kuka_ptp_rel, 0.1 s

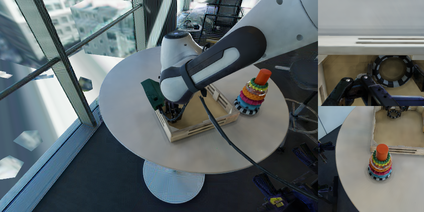R joints 28 54 -8 -87 9 140 116, 649 252 12, 0 -1 -100, 99 -14 0, 62. Camera 271 523 549, 60 -34 -72, -48 -88 1

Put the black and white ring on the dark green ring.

PTP_REL {A1 0.21, A2 -2.01, A3 -0.26, A4 -1.16, A5 -0.18, A6 -0.98, A7 -0.12}
GRIP(22.1)
